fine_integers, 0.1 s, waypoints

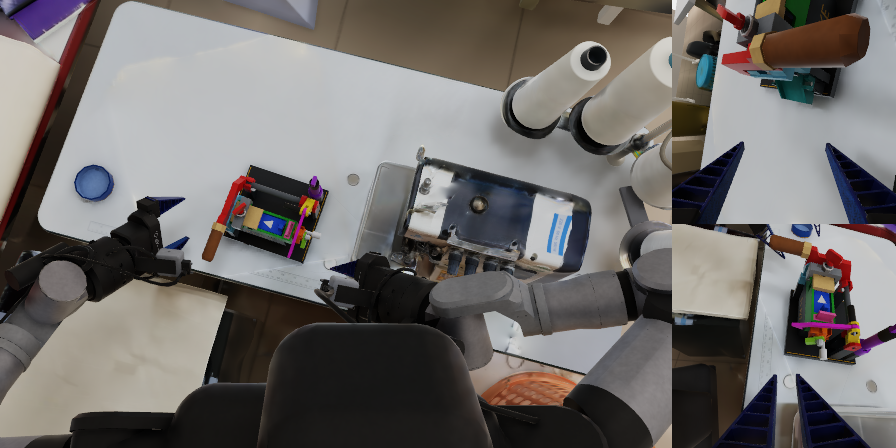R 240 4 140, 28 68 -67, 96 -20 20, 21. L 349 287 87, 53 -55 -64, -76 4 -65, 85. Camera 145 -1 1159, 18 0 -98, 0 -100 0
23989,383,14004,-19340,-17178,-10279,2074,34949,28707,8692,-16857,21954,-12804,8454

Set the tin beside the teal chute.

23984,365,13991,-19351,-17178,-10283,2250,35470,30059,8314,-16123,22786,-12050,8552
